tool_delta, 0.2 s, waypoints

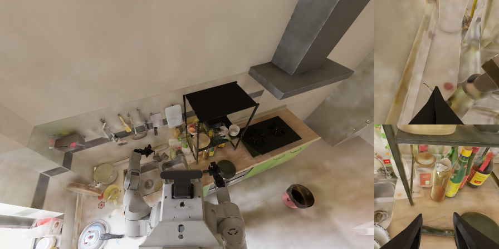R 189 1258 505, -16 47 87, 97 -10 23, 40. L -426 1435 743, 66 63 40, 51 1 -86, 0. Camera 1540, -2 79 62, 100 3 0

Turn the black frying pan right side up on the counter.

R489497512510493488499 L488504481499498499500
